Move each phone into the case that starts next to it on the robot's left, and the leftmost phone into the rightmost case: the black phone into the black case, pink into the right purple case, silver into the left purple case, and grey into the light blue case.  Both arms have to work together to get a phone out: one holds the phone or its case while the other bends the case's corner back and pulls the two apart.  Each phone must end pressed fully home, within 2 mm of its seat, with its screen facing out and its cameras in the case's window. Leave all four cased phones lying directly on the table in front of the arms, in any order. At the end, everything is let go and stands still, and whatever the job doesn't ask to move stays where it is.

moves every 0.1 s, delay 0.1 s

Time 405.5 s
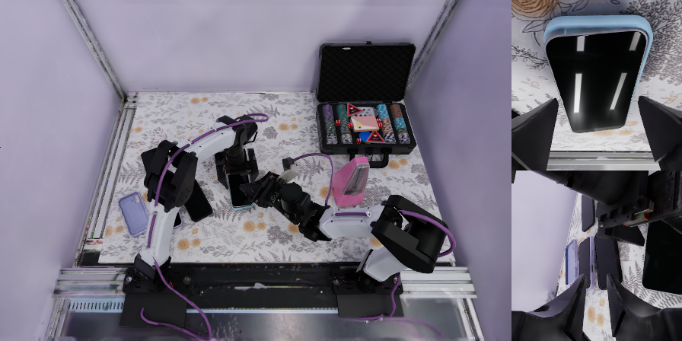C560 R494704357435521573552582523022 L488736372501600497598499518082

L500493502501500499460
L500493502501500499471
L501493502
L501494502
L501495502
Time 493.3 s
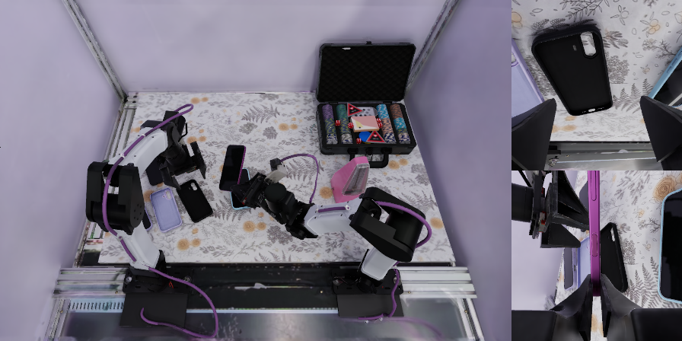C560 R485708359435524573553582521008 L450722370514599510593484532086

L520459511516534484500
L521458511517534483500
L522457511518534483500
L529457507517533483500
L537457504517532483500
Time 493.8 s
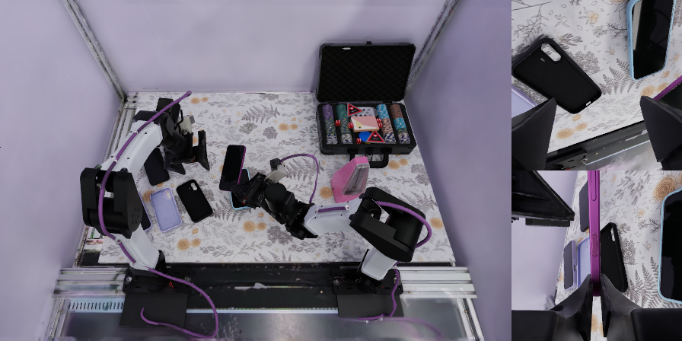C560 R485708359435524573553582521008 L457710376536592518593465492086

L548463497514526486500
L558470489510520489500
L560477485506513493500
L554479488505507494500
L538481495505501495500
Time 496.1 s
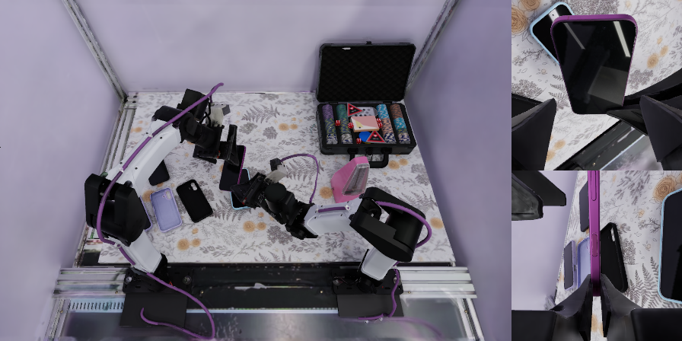C560 R485707359435524573553582521008 L482698374552583521583456466086

L507521497495501498500
L506521495495501498500
L506523494494501498500
L506525493493502499500
L507525494493502499500
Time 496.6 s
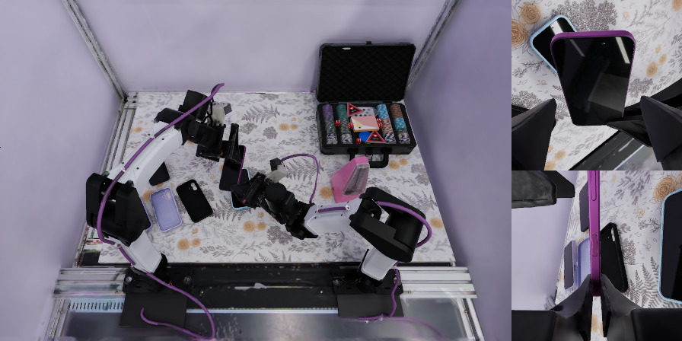C560 R485707359435524573553582521008 L483699376554581524583456465086

L508525494493502499500
L506526494493501500500
L504525492492501500500
L502523492492501500500
L501522493492501500500
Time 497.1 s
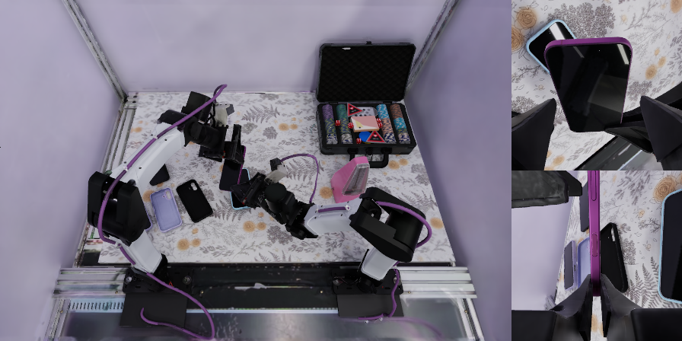C560 R485707359435524573553582521008 L485700376554580524582455464086

L501523492492501500500
L501522492492501500500
L501520492493501500500
L501512495496501500500
L501503498
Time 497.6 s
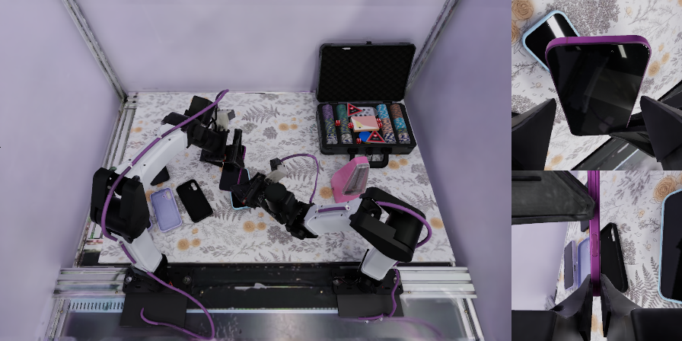C560 R485707359435524573553582521008 L485706374554582518582454467086

L501498500
L500498500
hold
hold
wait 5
L500499500500500500460
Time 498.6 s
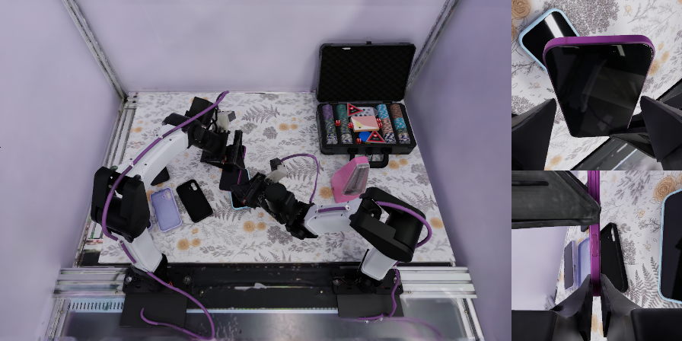C560 R485707359435524573553582521008 L486706374555582518582453467086

L500498500500500500460
L500498500500500500460
L499499500500500500460
L499499500500500500460
L499499500500500500460
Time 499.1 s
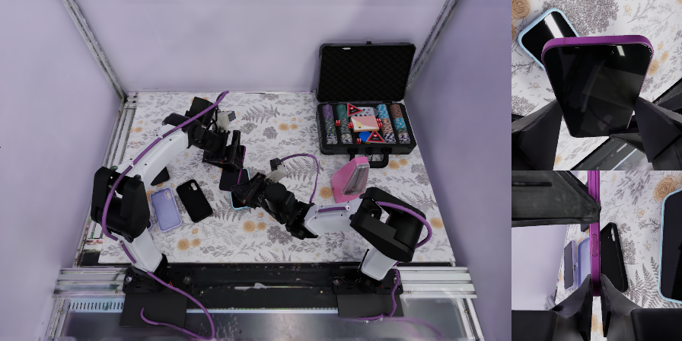C560 R485707359435524572553582521008 L486706374555582518582453467072

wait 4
R500500500500500501515
R500500500500500501515
R500500500500500500514
R501504499
R502508499 L500498501
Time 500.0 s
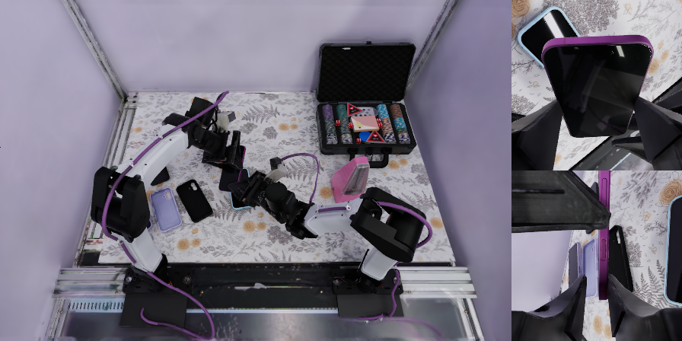C560 R485705359435521573551583522021 L486706374555582518582453467072

R502508499 L501498501
R502508499 L501498501
R507506493 L501498501
R512504487 L500498502
R518503481 L500498502
R522502478 L500498502
R518505480 L491502507501499501490
R514508484 L482505513500498502490
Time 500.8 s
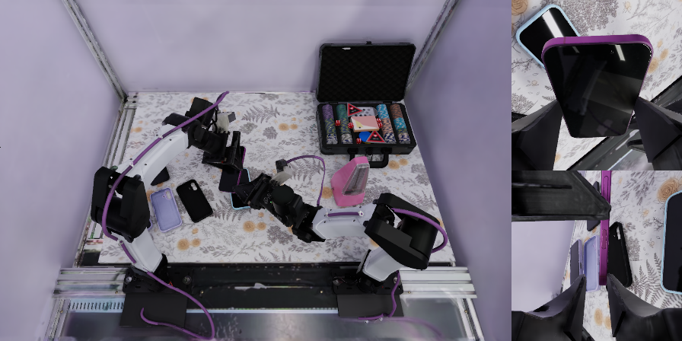C560 R489702355434520573551583523022 L486706373555582517582452467072

R510513490498501497500 L462513505496490507490
R510520494497502495500 L446521494491484511490
R508521496496502495500 L434529479486478516490
R507519496497502496500 L426534465482474519490
R507519496497502496500 L422531461481472520490
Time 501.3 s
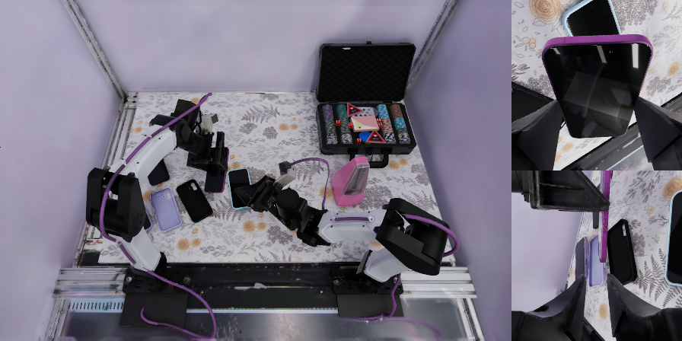C560 R490700353434518573549584524022 L467713372542589518590460486072

R507519496497502496500 L421530461481470521490
R506516497497501496500 L423530462481470521490
R503510499498501497500 L425532460480471521490
R502506500 L433529461481474519490
R501505500 L439526463482476518490
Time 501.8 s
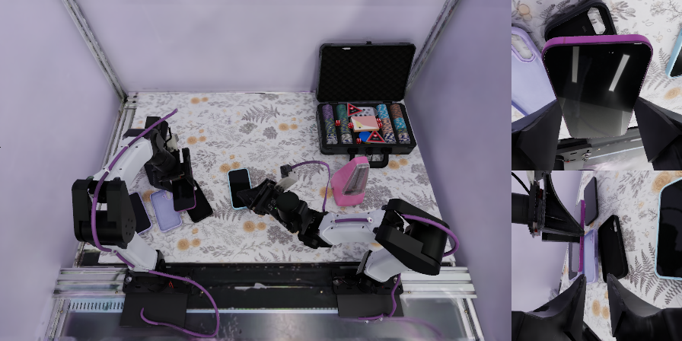C560 R492704352436522573552583521022 L439723362517598511595481524072

R500503500 L454527468485481514490
R500502500 L465531473487486512490
L479531478490491508490
L488529485492494506490
L493522490494496504490
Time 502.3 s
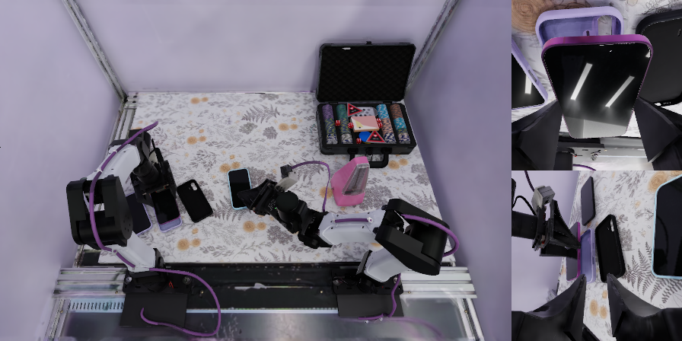C560 R492705352436523573553582521022 L427730355506600503592494540072

L495516491494497503490
L495513490494497503490
L496512488494497503490
L496511487493497503490
L496511487493497503490
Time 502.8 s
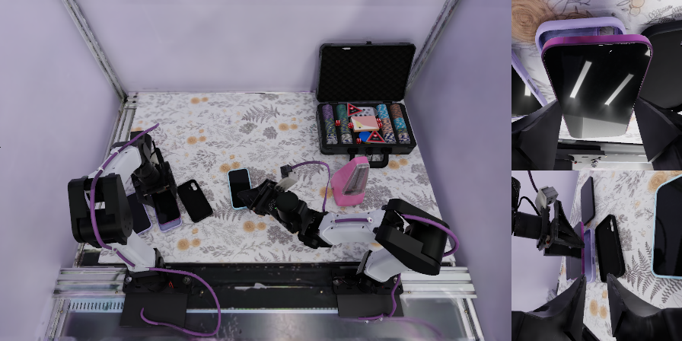C560 R492705352436523573553582521022 L427732356505600504592494540072

L496509488493497502490
L498506491495498501490
L499502494497498501490
L499500497
hold
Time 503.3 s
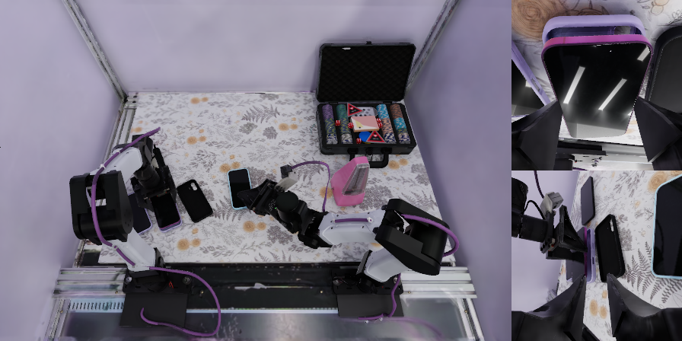C560 R492705352436523573553582521022 L426735354502600500590498543072

hold
hold
hold
hold
hold
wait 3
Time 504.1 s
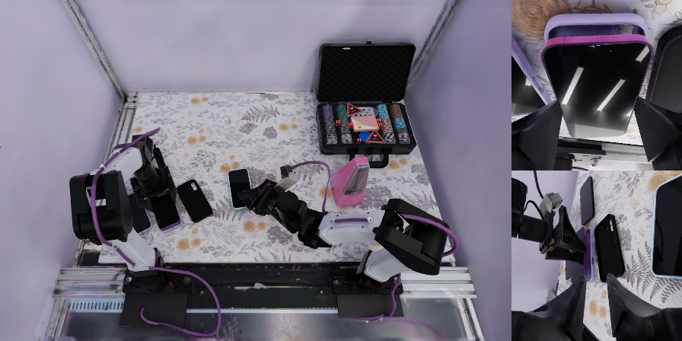C560 R492705352436523573553582521022 L425735353502600499590498543072

hold
L500503501501501499490
L500506501
L500509501501502498490
L500508503502502498490
L500506505502502498490
L501504507503502498490
L501504507503502498490
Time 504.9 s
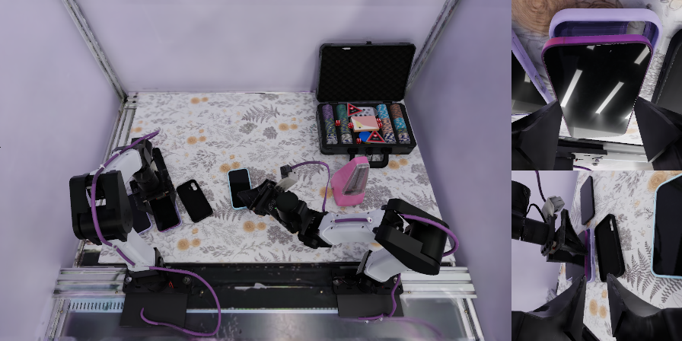C560 R492705352436523573553582521022 L425736351503600497590499544072

L502503506502503498490
L502503505502503498490
L502503504502502498490
L502501504
L501501503
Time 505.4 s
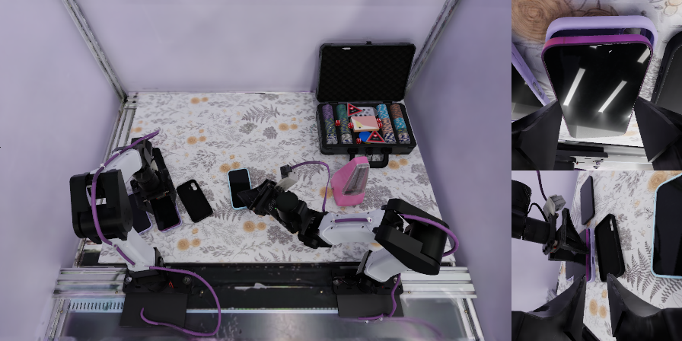C560 R492705352436523573553582521022 L425737353504600499591497542072

hold
hold
hold
hold
L500500499499500501514
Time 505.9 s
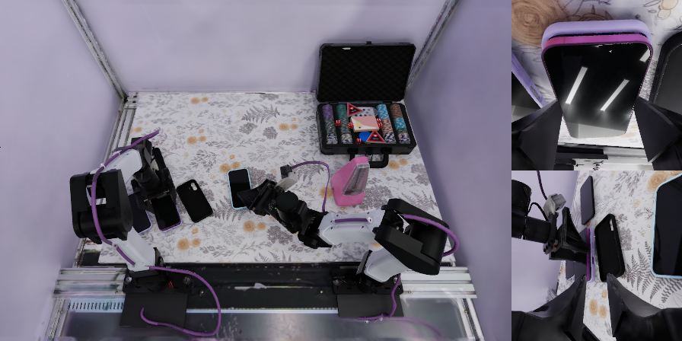C560 R492705352436523573553582521022 L425737353505600500591496542072

L500500499499500501511
L500499499499500501510
hold
hold
hold
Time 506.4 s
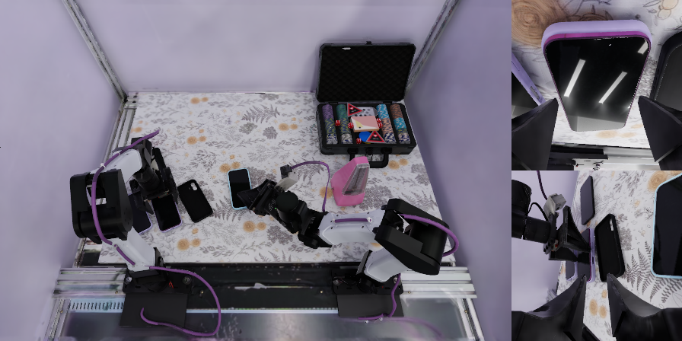C560 R492705352436523573553582521022 L425737353505600499591496542082

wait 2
L499493501
L499486501
L499487501
L499488504
L499490505
L499491506503500500500
L498491507504500501460
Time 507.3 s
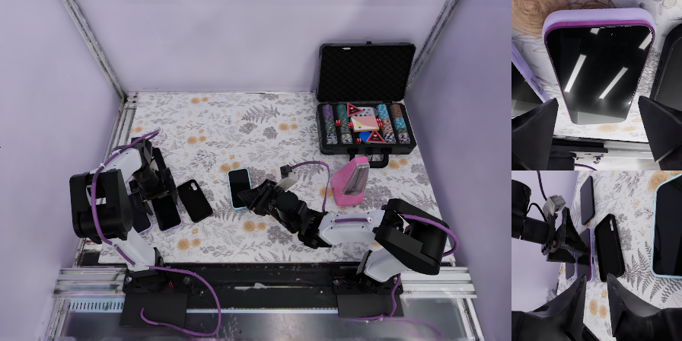C560 R492705352436523573553582521022 L426736352505600496591497542082

L498491507504500501460
L499492507504500501471
L499494505503500500500
L499495503
L499498501
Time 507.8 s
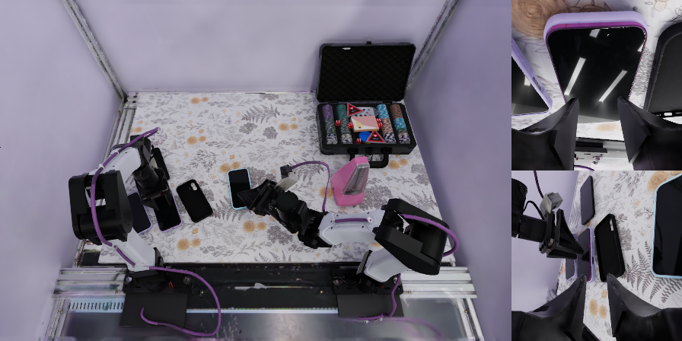C560 R492705352436523573553582521022 L425734353505600499591496542041

hold
L501502500
L501503500
L500506500
L500509500
L500511500
L501513498
L501515498
L501517497
L501518495
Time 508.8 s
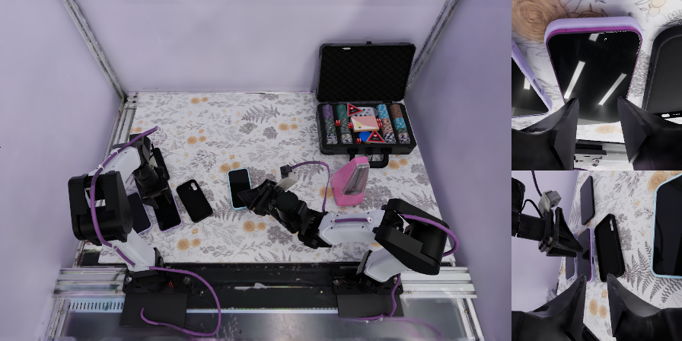C560 R492705352436523573553582521022 L425734355504600502591495542041

L501519493
L501519491496500500500
L502520491496500499500
L502520491496500499500
L501520491496500499500
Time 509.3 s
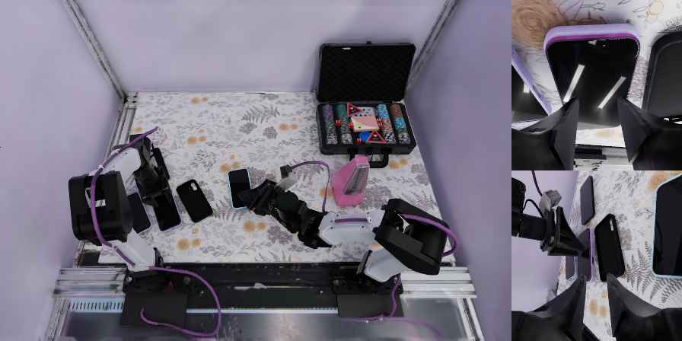C560 R492705352436523573553582521022 L425735355504600503591495542041

L501518491495500499500
L501517491495500499500
L502517490495500499500
L502516491496500499500
L502514491496500499500
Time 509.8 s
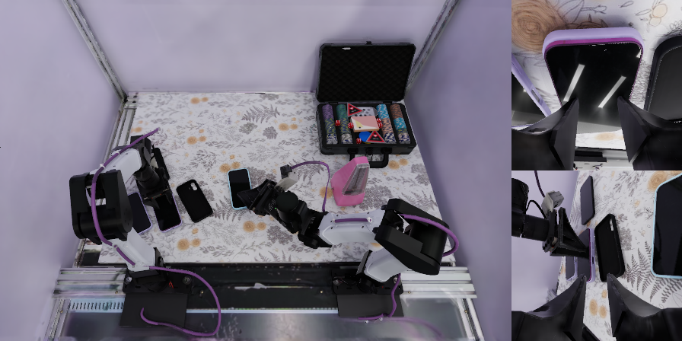C560 R492705352436523573553582521022 L425737355504600502591495542041

L501510494
L501509493497500500500
L501505495
L501505495
L501505495
L500505495
L500505495
L500505495
L501505495
L501505495
L501505495
L500505495
L500498495
L500491495
L500483495
L500476496
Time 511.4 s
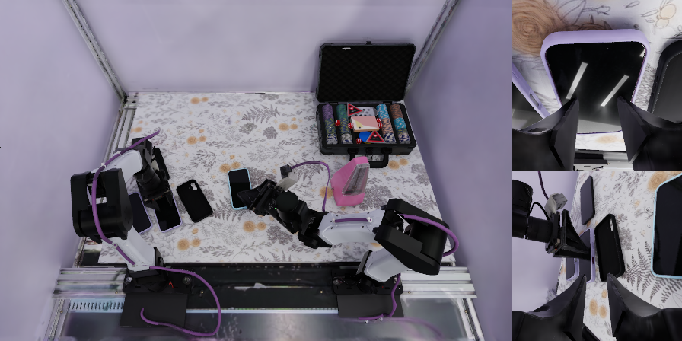C560 R492705352436523573553582521022 L425738354504600501591496542041

L497470506
L493464521
L483464551503500502500
L475471568502500502500
L469478577500500503500
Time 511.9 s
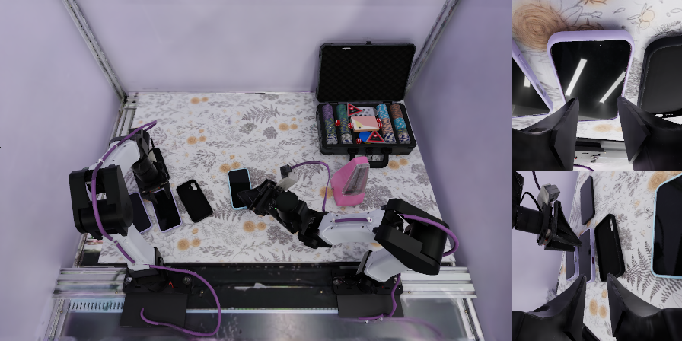C560 R492705352436523573553582521022 L424732361505600499590496542041

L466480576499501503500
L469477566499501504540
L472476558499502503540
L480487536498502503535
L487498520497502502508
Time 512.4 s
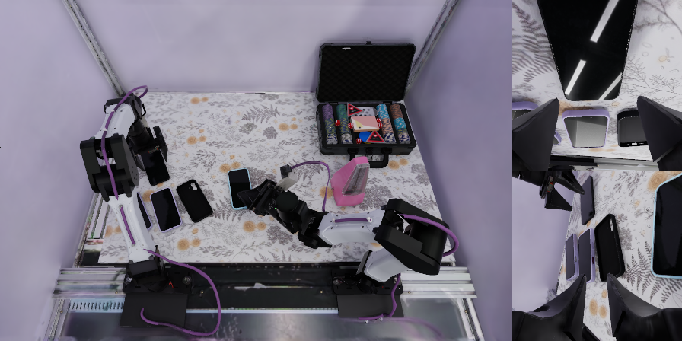C560 R492705352436523573553582521022 L411730395502600502590498543082

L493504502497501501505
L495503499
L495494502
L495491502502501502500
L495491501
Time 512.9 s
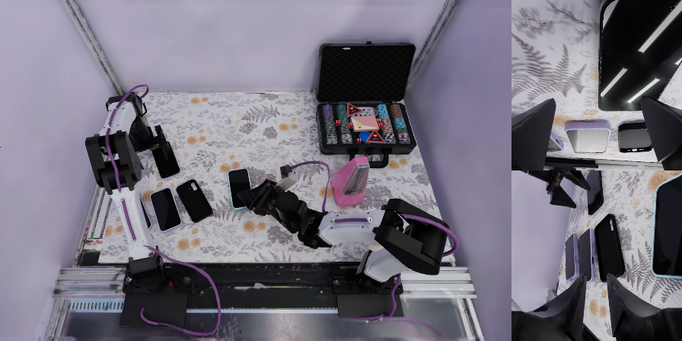C560 R492705352436523573553582521022 L411735395502600497590499543087

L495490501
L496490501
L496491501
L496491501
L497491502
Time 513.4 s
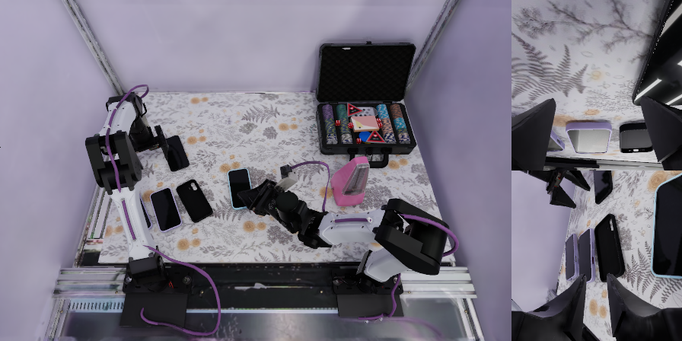C560 R492705352436523573553582521022 L411735395502600496591500542087

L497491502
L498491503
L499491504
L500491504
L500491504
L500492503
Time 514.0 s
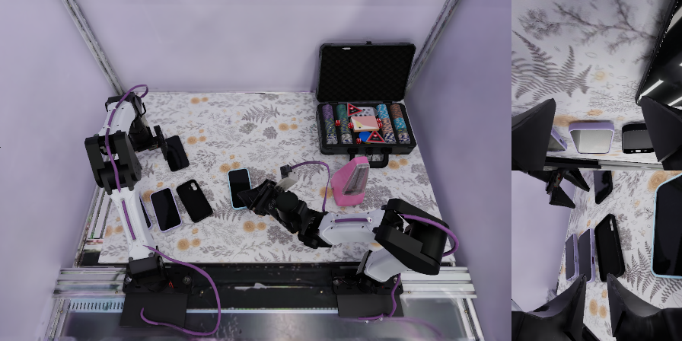C560 R492705352436523573553582521022 L410735395501600497591501542087

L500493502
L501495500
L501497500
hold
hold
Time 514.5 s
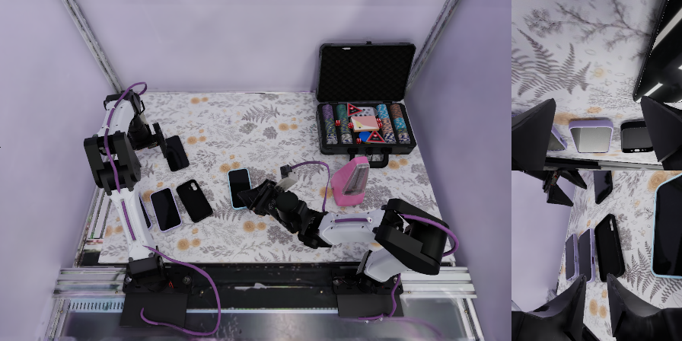C560 R492705352436523573553582521022 L409733396500600499591500542087

L501502499
L501502499
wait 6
L505501503501500500500
L510500506502500501500
L518499513505500502500
L527498519508500504500
L534496524510501505500
L536495527512500505500
L530496525512499505500
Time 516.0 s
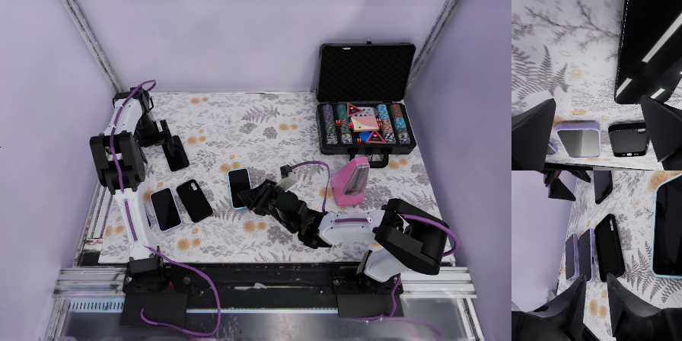C560 R492705352436523573553582521022 L417731400498600504592500540087

L525499522511498505500
L519502519509497504500
L516504517508497504500
L511507512506497503500
L506509508504498502500
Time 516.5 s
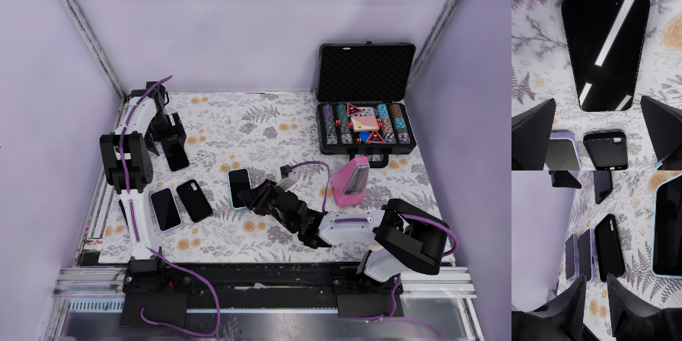C560 R492705352436523573553582521022 L425730406494599514592500539087

L503508505503498502500
L502506505503498502500
L502505504502498501500
L503504504
L503503503
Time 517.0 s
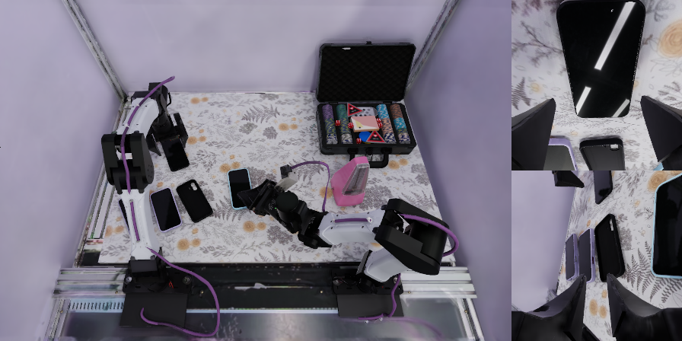C560 R492705352436523573553582521022 L425732407493599515592500540087

L503503503
L503504503
L503503502
L502502501
hold
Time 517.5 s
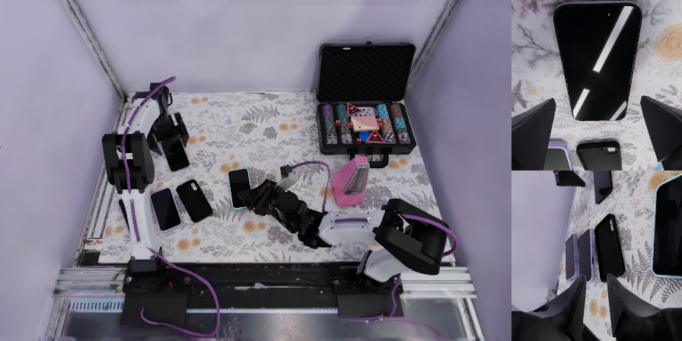C560 R492705352436523573553582521022 L426732408492598516591500541087

hold
hold
hold
L498505502502500500500
L498510504503500499500
L497511505504500499500
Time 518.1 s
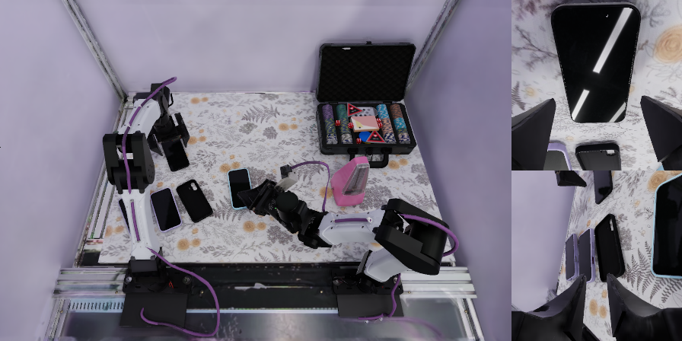C560 R492705352436523573553582521022 L426734408492598517591500541087

L497507508505500499500
L497502509505500499500
L497499508504500499500
L497500507503500499500
L497503505
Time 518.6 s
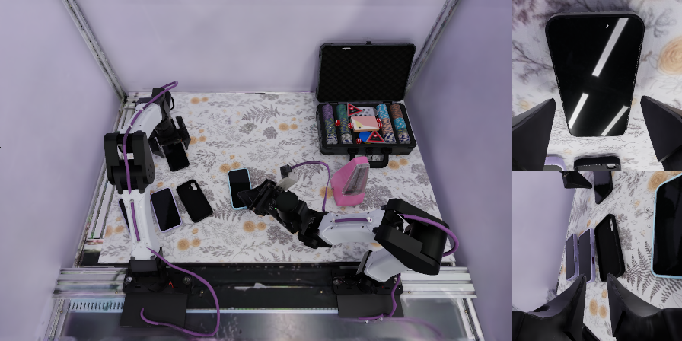C560 R492705352436523573553582521022 L426737409492598519591499541087

L496506505
L496509504
L496508503
L497508501
L497508500
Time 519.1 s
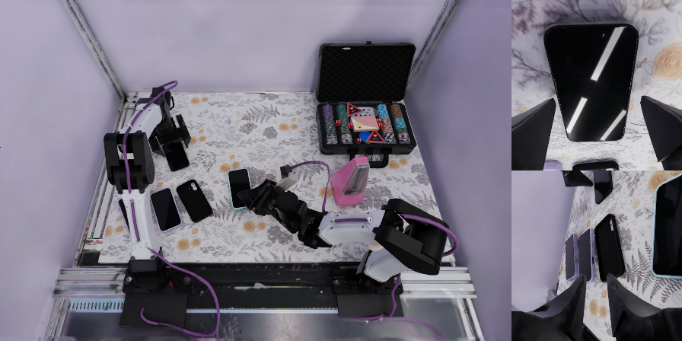C560 R492705352436523573553582521022 L426738411492597522591498541087

L497508499
L497508499
L497508499
L498507499
L499507499
L499507499
L499507499
L500506499
L500504499
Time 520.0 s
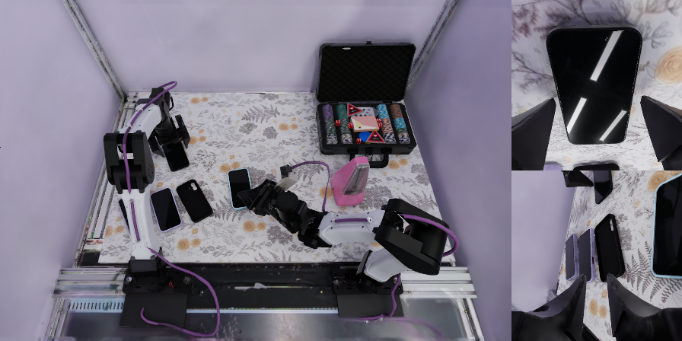C560 R492705352436523573553582521022 L426739411492597521591498542087

hold
hold
hold
L500499500501500500460
L500499501501500500460
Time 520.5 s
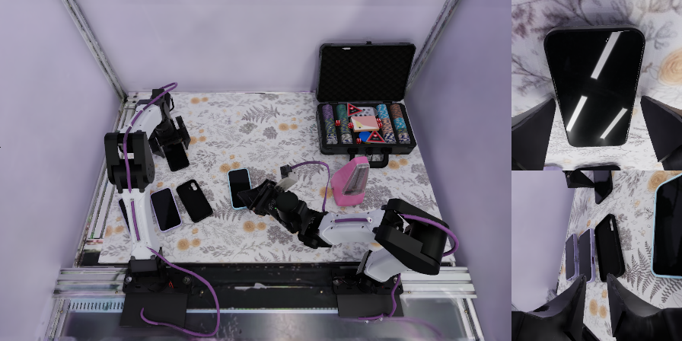C560 R492705352436523573553582521022 L426740411493598521591498541076

L500499500501500500460
L500499500501499500460
L500499500501499500460
L500499500501499500460
L500489500
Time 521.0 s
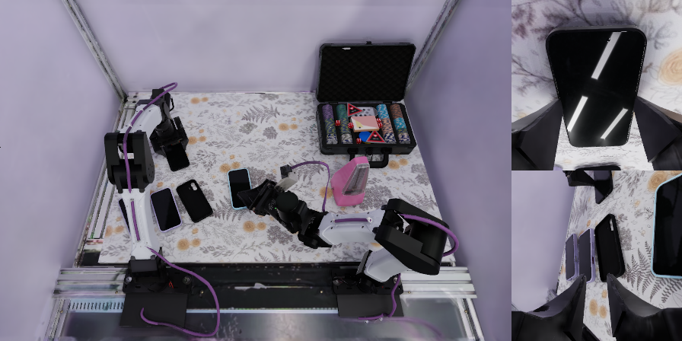C560 R492705352436523573553582521022 L426740411493598521591498541072

L500479500
L506470487
L512461473500498500490
L524462446500496500490
L534465428501494500490
L543471422503494500490
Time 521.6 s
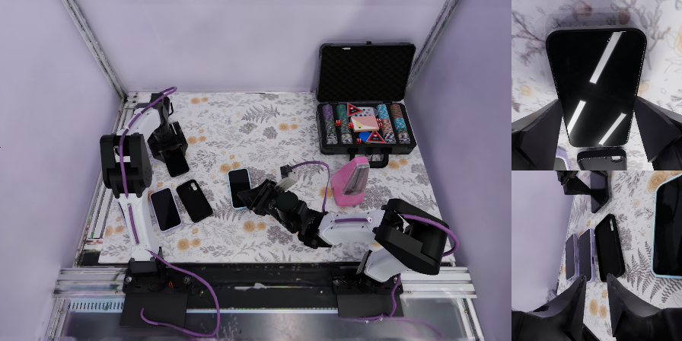C560 R492705352436523573553582521022 L428737399493598516590499543072

L545477429505493500490
L537483444506492500490
L530488451506490501490
L523490462505491501490
L519491468505491502490
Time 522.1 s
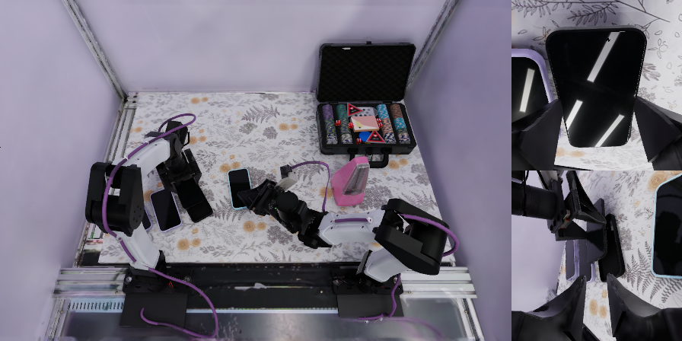C560 R492705352436523573553582521022 L444733366494599515589499546072

L512495483505493502490
L507499493504494502490
L502499502504495502490
L500496505504496502490
L501494505503497502490
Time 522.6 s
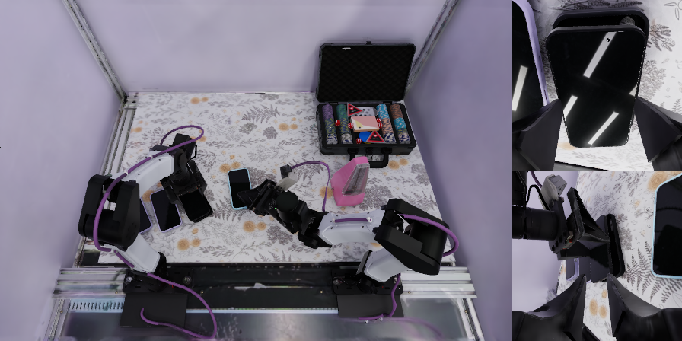C560 R492705352436523573553582521022 L447735361493598516586498550072

L500493504503498502490
L500493503502499502490
L500493503502499502490
L500493502
L501493502
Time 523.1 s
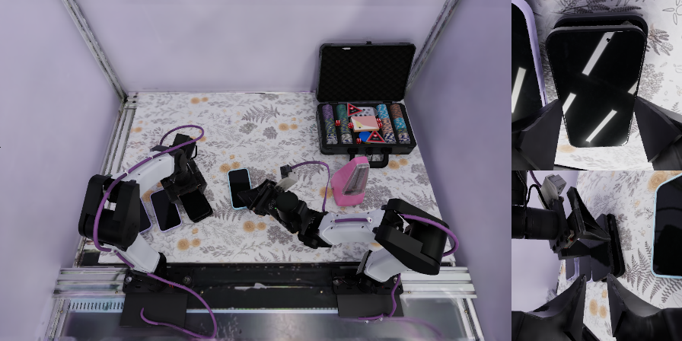C560 R492705352436523573553582521022 L447735361492598517586498551072

L500493502
L500494502
L500496502
L501497503
L501497504
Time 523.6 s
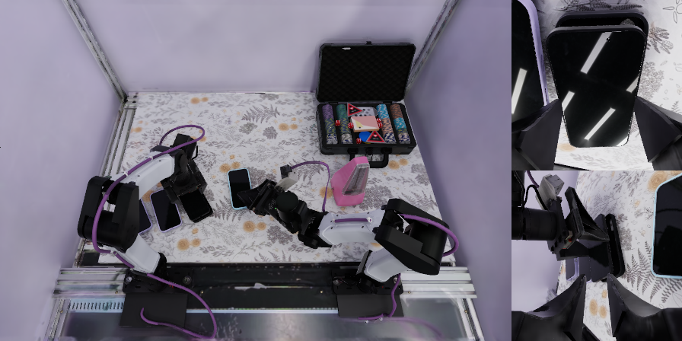C560 R492705352436523573553582521022 L447734361491598517586499552072

L501497504
L501499502
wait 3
L501504500
L501507500
L502508500
L502511500498500500490
L503514500
L502515499
L502515500
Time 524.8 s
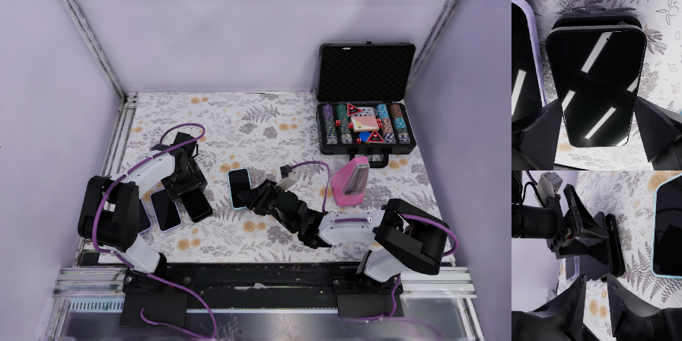C560 R492705352436523573553582521022 L448733362491598518586498552072

L502513499
L501513498
L501512497
L501512497
L501512496
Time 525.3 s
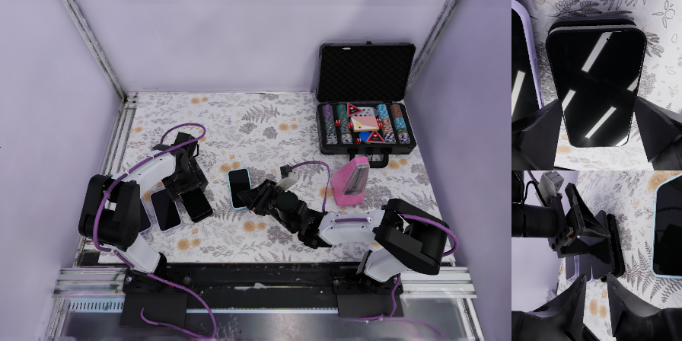C560 R492705352436523573553582521022 L448734363491598519586498552072

L500511496
L499508496
L499506495
L499504496
L499502497
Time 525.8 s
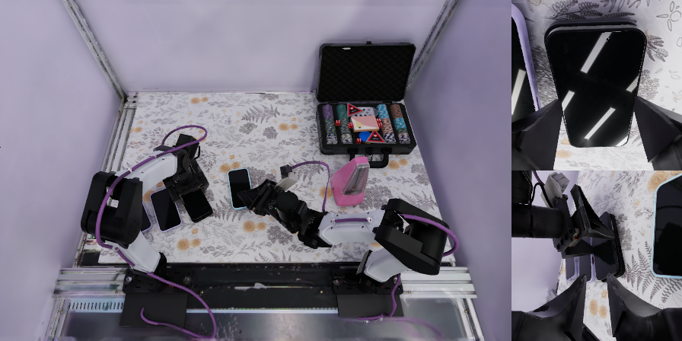C560 R492705352436523573553582521022 L448736362491598517586499552072

hold
hold
hold
L500500499499500500514
L500500499499500500511
L500500499499500500510
